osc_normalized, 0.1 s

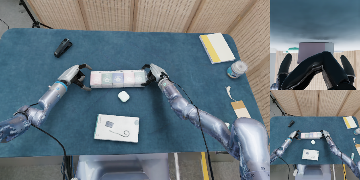R 548 -73 35, -3 83 -56, 100 4 0, 66, tips -30 90 120, -42 147 132, -40 74 83, -54 73 72, -70 70 65. L 529 189 33, 6 -90 -43, 100 7 0, 101, tips 24 71 132, 33 163 131, 38 77 89, 45 79 65, 59 73 55. Camera 150 17 748, 42 -7 -91, 1 -100 8

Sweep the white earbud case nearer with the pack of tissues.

[-0.004, 0.011, -0.007, 0.000, 0.000, 0.000, -1.00, 0.000, 0.000, 0.000, 0.000, 0.000, 0.000, 0.000, 0.000, 0.000, 0.000, 0.000, 0.000, 0.000, 0.000, 0.000, -0.002, -0.013, -0.005, 0.000, 0.000, 0.000, -0.19, -0.008, 0.059, -0.028, 0.015, -0.070, 0.018, 0.000, 0.000, 0.000, 0.000, 0.000, 0.000, 0.000, 0.000, 0.000]
